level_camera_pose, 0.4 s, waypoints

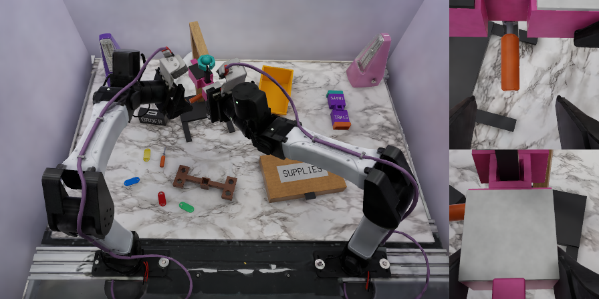R -11 694 560, -49 25 84, 87 2 50, 50. L -99 705 563, 78 44 45, 51 -2 -86, 52. Camera 936, 1 87 50, 100 -1 0
R497673390451525584587502550050 L475676391578544545551498414052

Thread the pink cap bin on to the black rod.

R498675390452527583587501550038 L474674390578543546551500414053
